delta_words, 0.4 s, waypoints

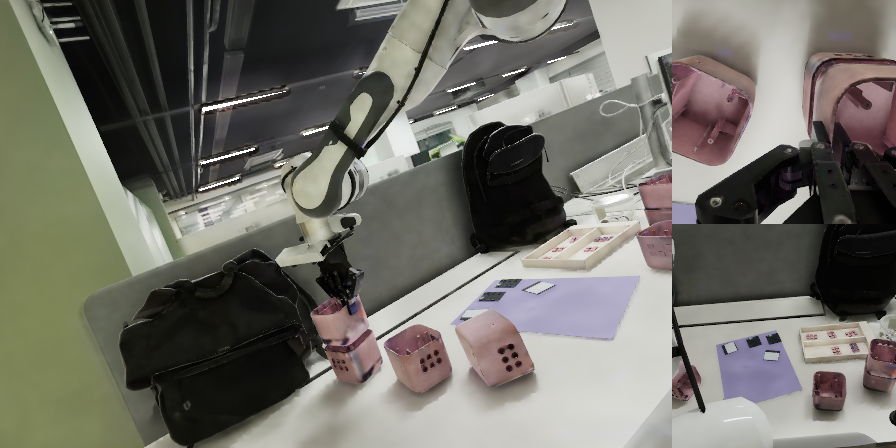R -58 236 719, -3 100 3, -73 -4 68, 4. Camera 399, -3 7 100, 93 36 0

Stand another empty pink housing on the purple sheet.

R right 157 up 23 near 2 ccw 5 close 4
